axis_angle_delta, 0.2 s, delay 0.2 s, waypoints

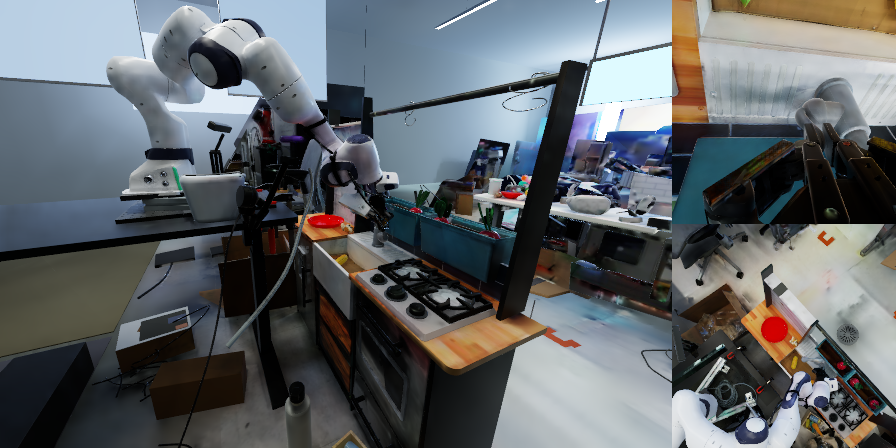R 648 -274 200, 43 23 -87, -24 96 14, 12. Camera 147 -1038 488, 37 88 -29, 92 -39 0

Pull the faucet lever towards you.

position: -1.8 -0.1 -0.9; rotation: -0.23 0.95 -0.21 1.6; gripper: 0.0
